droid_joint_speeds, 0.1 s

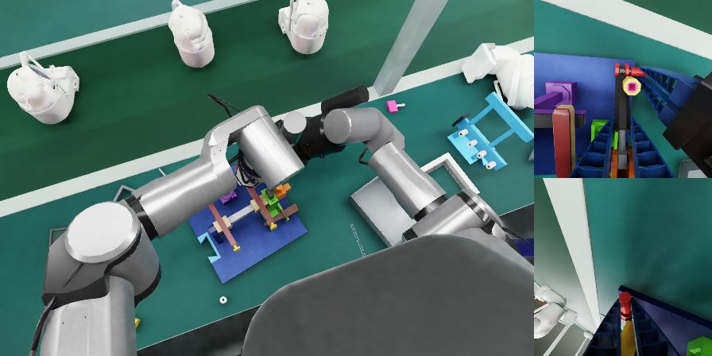R joints -37 -24 15 -60 -63 58 -20, 487 -90 34, 32 57 -76, -85 -18 -49, 12. L joints -81 14 -76 -67 63 72 -2, 421 -66 93, 23 -3 -97, 30 -95 10, 20. Camera 144 23 878, 31 -11 -94, -33 -95 0

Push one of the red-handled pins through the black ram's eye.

[-0.01, 0.02, 0.01, 0.00, 0.01, -0.01, 0.02, 1.00, 0.00, 0.00, 0.00, 0.00, 0.00, 0.00, 0.00, 1.00]
